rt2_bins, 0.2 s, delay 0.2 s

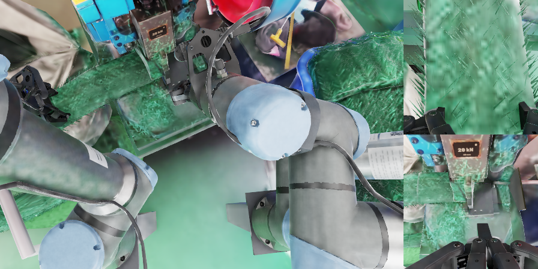R 314 -19 293, 58 21 -79, 34 -94 0, 0. L 382 342 37, 20 -45 -87, -91 -41 0, 69. Camera 67 9 791, 25 -7 -97, -10 -99 5

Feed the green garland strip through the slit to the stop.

0 128 128 128 128 128 128 254 123 141 127 129 129 128 174
